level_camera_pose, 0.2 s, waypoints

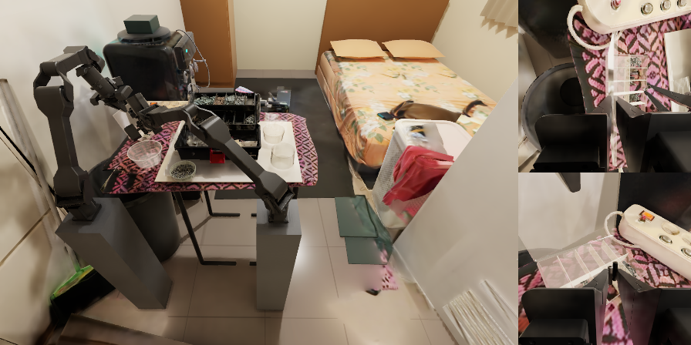R -475 589 888, -46 53 71, 75 -20 63, 8. L -572 535 917, 32 94 13, 93 -28 -24, 1. Camera 628, 0 70 71, 100 0 0
R381647472454553571575480563008 L357634479532594513593472476001

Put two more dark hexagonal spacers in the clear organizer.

R381648472454553571575480563000 L357634479532594513593472476000
